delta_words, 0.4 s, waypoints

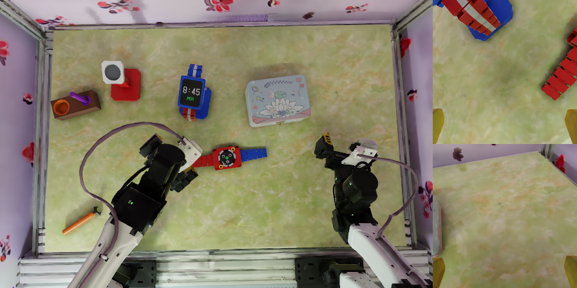R 365 777 83, 19 41 89, 97 4 -22, 93. L -112 728 40, 10 86 49, 68 30 -67, 93. Camera 862, 0 100 9, 100 0 0

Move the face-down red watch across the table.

L right 99 down 35 near 18 tipnear 19 cw 26 tipleft 11
